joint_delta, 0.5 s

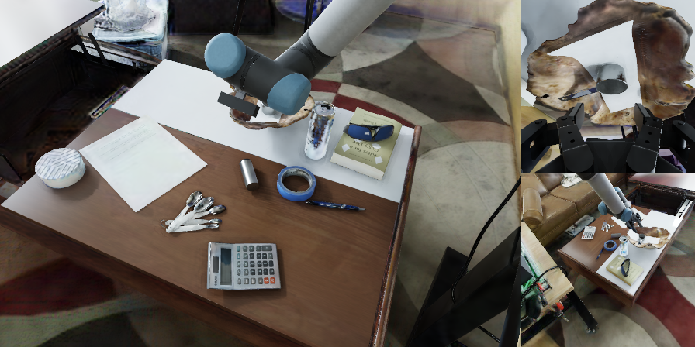R joints -178 4 55 -156 -133 -99, 752 -8 140, 12 -68 -73, 99 14 3, 58. Camera 337 610 691, 37 -53 -76, -81 -59 3

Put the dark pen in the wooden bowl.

R476289814427670764501
